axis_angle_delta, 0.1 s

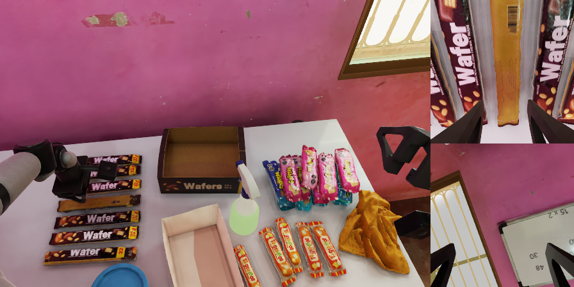R 281 -266 415, 92 2 -39, 12 93 34, 89. L 485 347 63, 1 -1 -100, -100 5 -1, 43. Camera 11 62 778, 64 -8 -77, -13 -99 0

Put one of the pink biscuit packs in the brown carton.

right position: 0.0 -0.2 -0.2
left position: -1.4 1.4 5.0; rotation: 0.05 -0.90 0.44 2.2; gripper: 4.3
